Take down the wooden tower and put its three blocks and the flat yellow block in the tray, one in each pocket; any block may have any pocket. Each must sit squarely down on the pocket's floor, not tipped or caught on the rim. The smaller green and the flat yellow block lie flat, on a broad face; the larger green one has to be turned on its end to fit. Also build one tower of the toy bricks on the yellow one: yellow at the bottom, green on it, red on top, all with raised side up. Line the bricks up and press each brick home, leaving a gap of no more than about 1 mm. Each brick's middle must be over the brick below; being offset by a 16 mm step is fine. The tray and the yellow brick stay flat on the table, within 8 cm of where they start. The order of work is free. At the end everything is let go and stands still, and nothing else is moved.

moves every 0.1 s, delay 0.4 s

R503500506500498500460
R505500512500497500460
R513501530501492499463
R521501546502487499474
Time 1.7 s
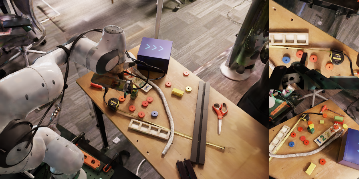C551 R478718423496600493406499535082e409633331

R530512567503482499483
R537525581503479500493
R541544589502477500500
R543559593502476501500
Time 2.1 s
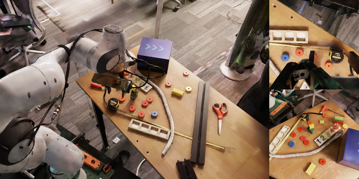C551 R479718426497600494405499532054e411632334

R540566585502478502500
R536567576502481502500
R528552557501486501500
R521537542501491501500
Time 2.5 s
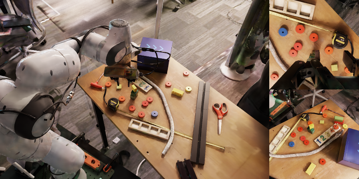C551 R489728449501600498400501508042e424630353

R514517527502495501500
R509503517502497501500
R506495511502498500500
R504493508
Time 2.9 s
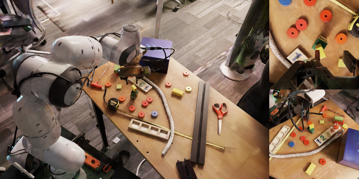C551 R497747466500600498400500492042e435632373

R502494506
R502495505
R501496504
R501498502
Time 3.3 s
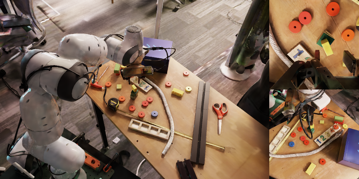C551 R498749469500600498400500491042e438634379

hold
hold
hold
hold
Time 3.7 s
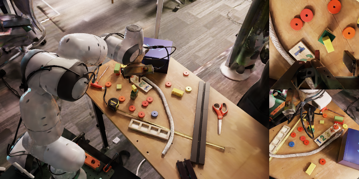C551 R499748470501600499401501490042e438634379

R499504499500493501500
R499508499500485501500
R498518498500472500500
R498527498500462500500
R499533498501468500500
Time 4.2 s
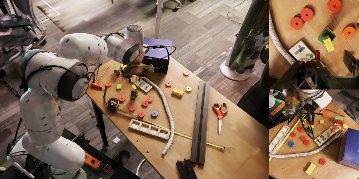C551 R499748470500600500401500489042e438634379

R499537499501478500500
R499531499501488499500
R500524499501494499500
R499514499502497499500
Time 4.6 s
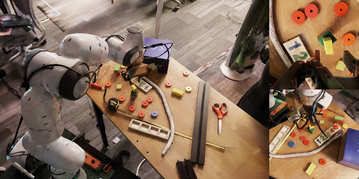C551 R498752470499600499407499462042e439634380

R499506499
R499502499
R498501499
R498501498
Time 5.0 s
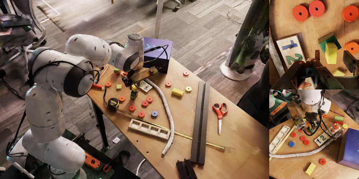C551 R498761470499600498414499450042e441636384

R498501498
R498500498
R498499497
R498498498
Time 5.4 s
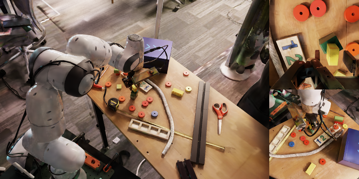C551 R499762470500600499414499449042e441637385

R499497498
R499497499
R500498499
hold
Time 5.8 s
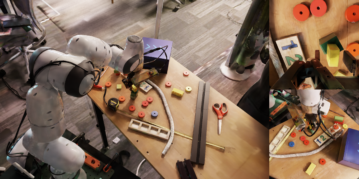C551 R498763470500600500414500449042e442637385

hold
hold
hold
R500501500499500500460
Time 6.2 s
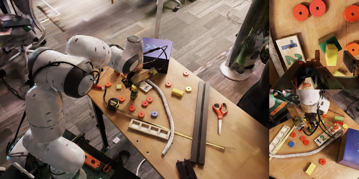C551 R498762470500600500414500449042e441636384

R500501500499500500460
R500500500499500500462
R500500500499500500471
R500500500499500500481
R500500500499500500485
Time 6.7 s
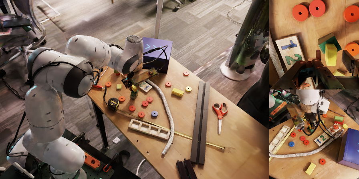C551 R498762470500600500414500449034e441636384

R500496500499500500485
R500493500499500500485
R500484496499503500490
R501475492499505500490
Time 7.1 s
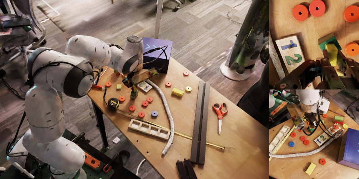C551 R498762470500600500414500449016e441636383

R502474478500513500490
R503477464500520500490
R503485442500529500490
R501492425499536500490
R500497414500541500490
R499498410500544499490
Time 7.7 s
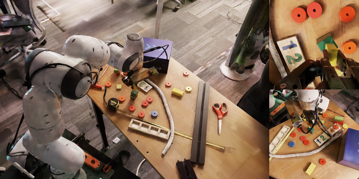C551 R498756467500600500410500456016e439634379

R498508416501542498490
R497518423501539497490
R497531440502531497490
R497540453502525497490
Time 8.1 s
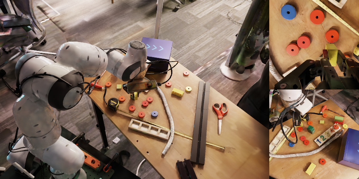C551 R500756445497600499400497493016e435631368

R498536472501516497490
R500529485500510498490
R503517495500506498490
R505509499500504498490
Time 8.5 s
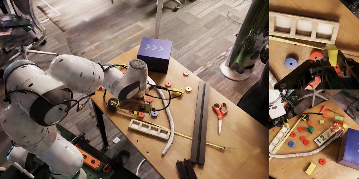C551 R499763425498600500404498527016e431629359

R506504500500503498490
R506502500
R506502500
R506502500
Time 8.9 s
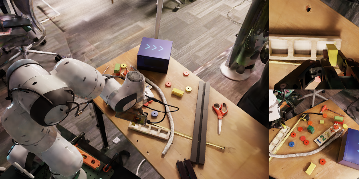C551 R498770421498600500406498533016e432629359

R505502500
R503502500
hold
hold
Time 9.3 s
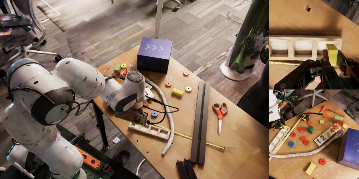C551 R498770421499600500406499535016e432629360

hold
hold
hold
R500502501
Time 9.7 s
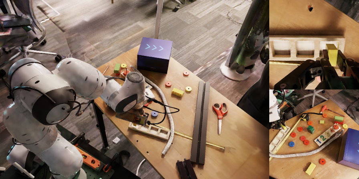C551 R499771421500600500407500536016e433629360

R499506502
R499509502
R499512502
R499512501
R499510501
R499506501
R498503501
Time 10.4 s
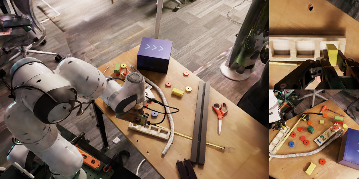C551 R500772421500600500407500536016e433630361

R498501501
R498500501
hold
hold
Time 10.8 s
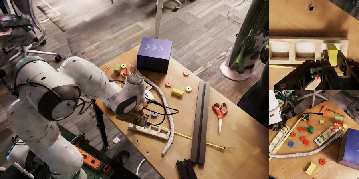C551 R500775421501600499406501535016e435630364

hold
hold
hold
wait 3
R500502500
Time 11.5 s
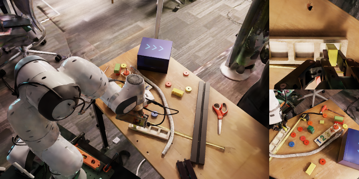C551 R499775421500600500407500536016e435630364

R500504500
R500506500
R500507500
R501506500
R501504500
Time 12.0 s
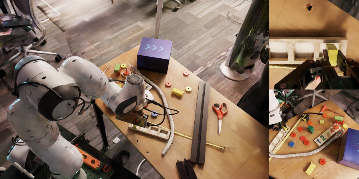C551 R499775421500600500407500536016e435630364

R501503500500499500514
R501501500500499500513
R501501500500499500513
R501501500500500500505
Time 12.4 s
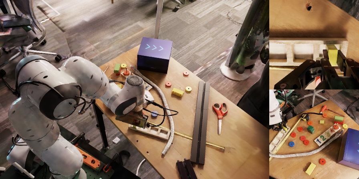C551 R499776421500600500407500536016e436630365

hold
hold
hold
hold
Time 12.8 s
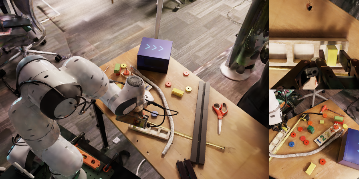C551 R499776421500600500406500535029e436630364

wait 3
R500494501
R500488501
R500470505
R499454510
R498440523499501500529
R497434534499503500529
R495444551498504500525
R495458562498505500516
R496477571497506500507
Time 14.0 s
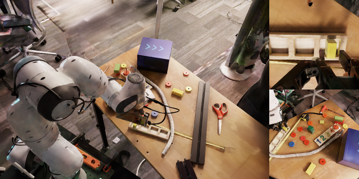C551 R500769424500600501406499535032e434630362

R497492577496507501500
R499503573496507502500
R501509568496507502500
R503512553496506502500
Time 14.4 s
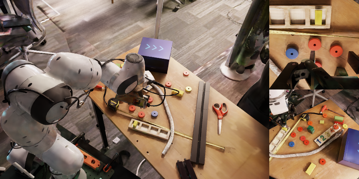C551 R499755439501600503407500537057e431629361

R503512540496505502500
R502509523496504502500
R501506512497503502500
R500501504497503502500
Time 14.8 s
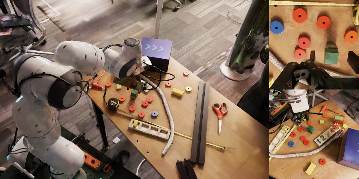C551 R498754462502600503409500541057e436632373

R499498501498503501500
R498496500498503501500
R498496499498503501500
R498496499498502501500
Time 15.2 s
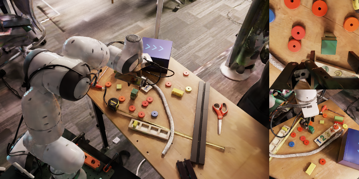C551 R499758468501600502409500543057e440634380

R498497499
R499498499
hold
R502500498
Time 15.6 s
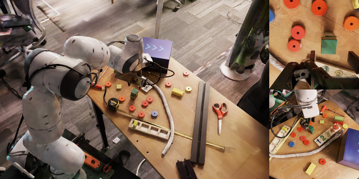C551 R499758468500600501410500544057e440635380

R502500498
hold
hold
hold
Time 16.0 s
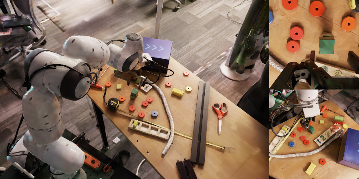C551 R498757468499600500411499545057e440635380

hold
R501505500
R501510500500498500500
R500523500500497500500
R501534501500496500500
R501535502501496499500
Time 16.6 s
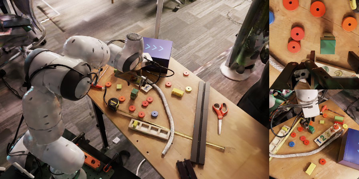C551 R499757468500600500411500545057e440635381

R502532502501497499500
R502521501
R502511501502498499500
R502504501502498499500
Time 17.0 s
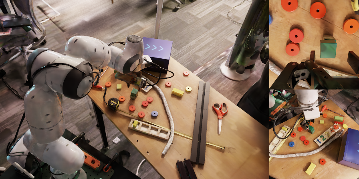C551 R498762468499600499410500544057e441636383

R502502501502498499500
R502501501502498499500
R502501501502498499500
R501502501
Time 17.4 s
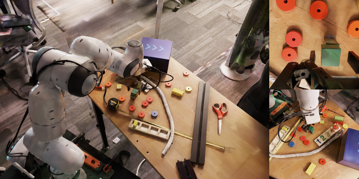C551 R498768468499600498410500543057e443638386

R500502500
R499502499
R499501499
hold
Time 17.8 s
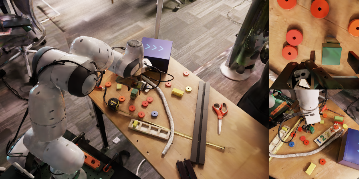C551 R499768468499600499409500542057e444638386

hold
hold
hold
R500499500501500500460
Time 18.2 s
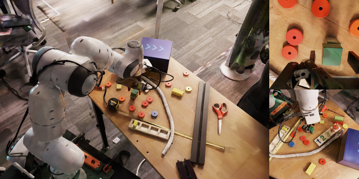C551 R499769468500600499409500541057e444638386

R500499500501500500460
R499499499500500500460
R499499499500501500460
R499499499500501500466
R499499499500501500468
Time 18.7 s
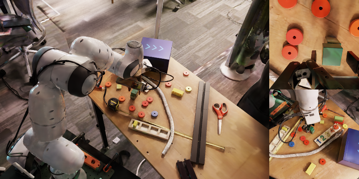C551 R499769468500600500409500541049e444638386

R499493499500500500468
R499486499500500500468
R503474490
R506464481
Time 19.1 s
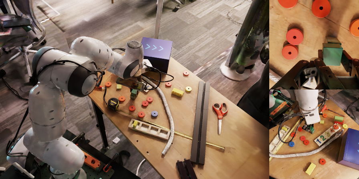C551 R499769468500600500409500541032e443637386

R513467461
R520475445499498501490
R526486428499497501490
R529493417498497501490
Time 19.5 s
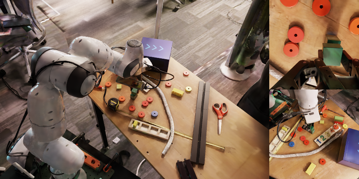C551 R500766468501600501409500541032e443637384

R530497413498497501490
R530497413499496501490
R529503419500496500490
R528509424500496500490
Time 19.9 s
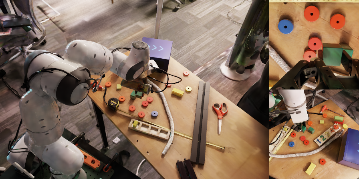C551 R507759454501600501408500540032e440633375

R523524440500496499490
R518537454499497499490
R511537474
R508533488
